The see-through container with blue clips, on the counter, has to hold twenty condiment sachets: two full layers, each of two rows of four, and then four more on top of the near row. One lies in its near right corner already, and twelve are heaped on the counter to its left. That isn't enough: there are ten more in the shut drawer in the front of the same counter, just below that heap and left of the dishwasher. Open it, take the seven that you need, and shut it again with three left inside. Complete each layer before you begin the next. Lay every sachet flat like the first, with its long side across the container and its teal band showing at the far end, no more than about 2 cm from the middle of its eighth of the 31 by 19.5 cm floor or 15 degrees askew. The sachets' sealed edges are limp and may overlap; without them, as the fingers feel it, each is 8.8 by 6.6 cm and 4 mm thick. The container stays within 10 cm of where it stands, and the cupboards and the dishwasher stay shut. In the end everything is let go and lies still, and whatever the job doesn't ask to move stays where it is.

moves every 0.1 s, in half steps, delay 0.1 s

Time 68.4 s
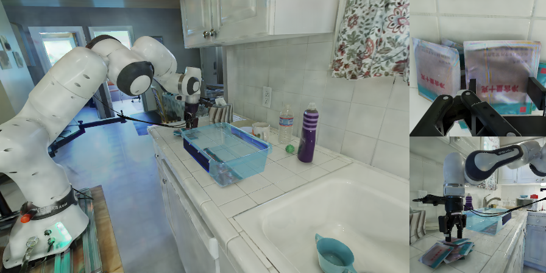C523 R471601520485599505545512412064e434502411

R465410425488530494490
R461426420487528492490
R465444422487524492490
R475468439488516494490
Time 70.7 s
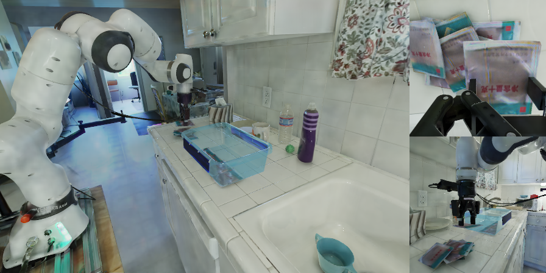C523 R465587509490599502530505405064e425486402

R502500503
R502500503
R506496498500504500490
R508492494498510501490
R515480483496526501490
R520468469493538497490
R525456456491546497490
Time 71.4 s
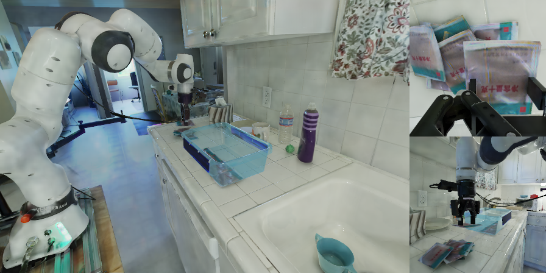C523 R466587508489599503523505403064e425486402

R526448446488552496490
R526444439487554495490
R525446434487554495490
R524450432487554495490
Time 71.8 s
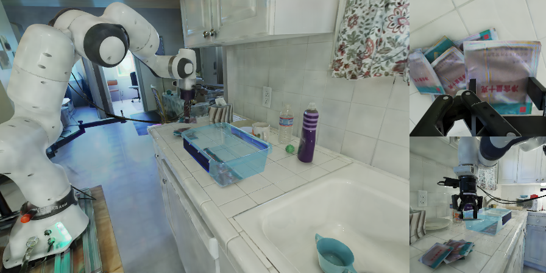C523 R471581504491600503497502400064e422483400

R523456428487554495490
R521464425485556496490
R521470422485556496490
R520476420487556495490
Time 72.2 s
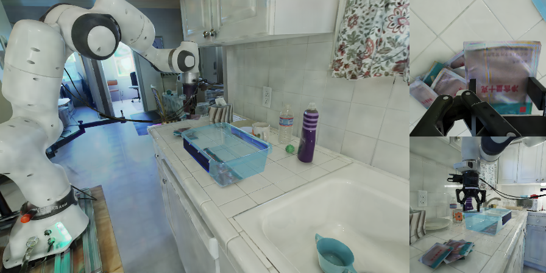C523 R477575497494600501470499405064e418480398

R522480419487554495490
R521486418487554495490
R521490418487554495490
R520494420487556495490
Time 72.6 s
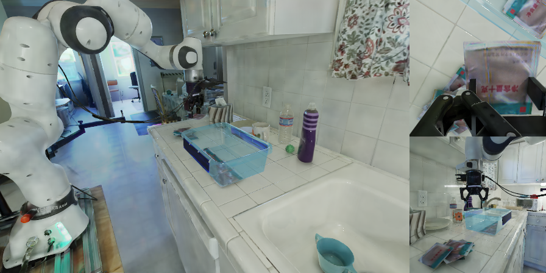C523 R483572489496600499445497417064e416477396

R520496420488556494490
R520498420488556494490
R519498421488556494490
R520500423490556492490
